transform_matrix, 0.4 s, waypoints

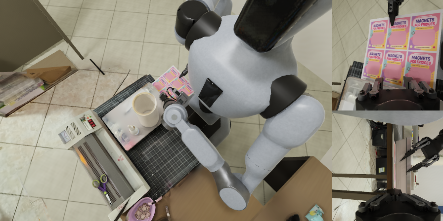R -28 -236 24, 98 0 -22, 22 -1 98, 1. L 122 -196 42, -31 -52 -80, -20 86 -48, 44. Camera 357 60 904, -20 -22 -96, -74 68 0
right matrix: 0.003 0.222 0.975 -0.028 1.000 -0.011 -0.001 -0.236 0.010 0.975 -0.222 0.024; gripper: 0.001
left matrix: -0.928 -0.202 -0.314 0.122 -0.011 0.856 -0.516 -0.196 0.373 -0.476 -0.796 0.042; gripper: 0.044

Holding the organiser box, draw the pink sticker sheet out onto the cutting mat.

right matrix: 0.005 0.266 0.964 -0.055 1.000 -0.009 -0.002 -0.239 0.008 0.964 -0.266 0.021; gripper: 0.000
left matrix: -0.927 -0.201 -0.315 0.123 -0.010 0.857 -0.516 -0.196 0.374 -0.475 -0.797 0.040
